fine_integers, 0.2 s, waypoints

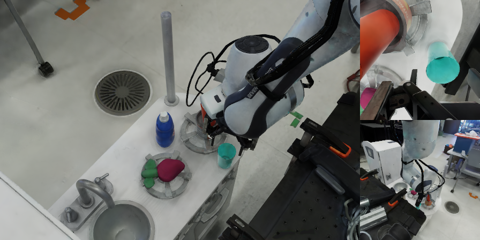R 524 -91 84, -5 16 -98, -94 -33 0, 70. Camera 233 424 1146, 35 -40 -85, -75 -66 0
52393,-9101,8430,-24752,17481,2124,7037

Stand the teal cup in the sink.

52130,-9154,6350,-24740,17602,2176,6214
